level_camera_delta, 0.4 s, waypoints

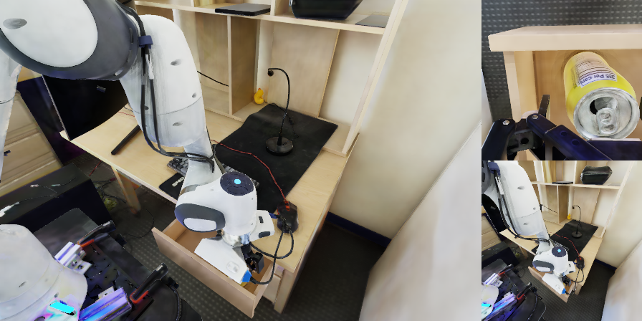R 1 687 352, 2 100 1, -82 1 57, 88. Camera 631, 0 63 77, 100 -1 0

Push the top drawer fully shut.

R489431466508502510499
